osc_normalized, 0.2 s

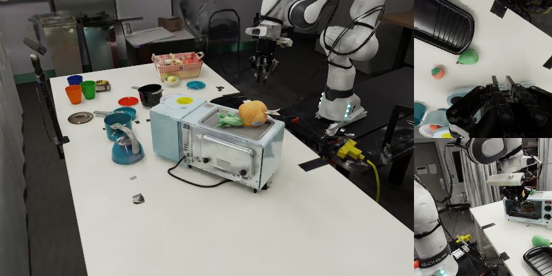R 394 -86 235, 22 11 -97, -29 96 4, 22. Camera 1343 932 811, -48 -71 -52, -83 56 0

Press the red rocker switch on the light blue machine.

[0.149, -0.055, -0.021, 0.095, -0.152, 0.115, 1.00]
